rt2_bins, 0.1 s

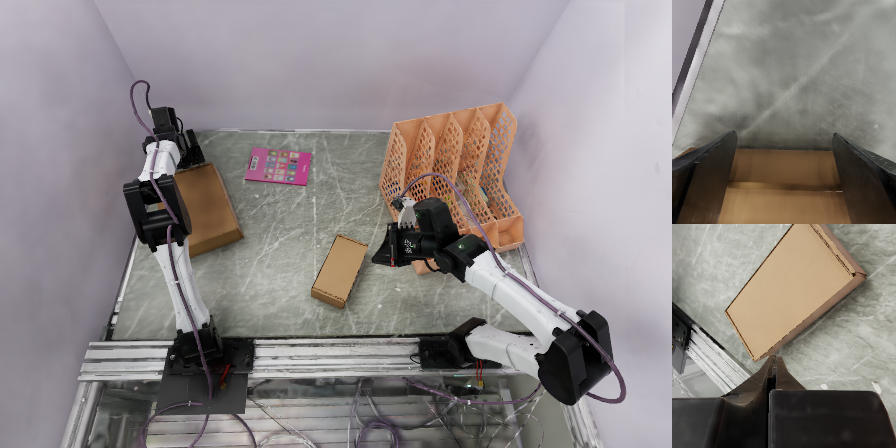R 205 -94 144, 38 66 -65, 38 -75 -54, 0. L 564 466 55, 57 27 -78, 42 -91 -1, 80. Camera -183 45 949, 51 -5 -86, -2 -100 4

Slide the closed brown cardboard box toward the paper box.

0 128 128 128 128 128 128 255 121 119 127 126 134 121 31
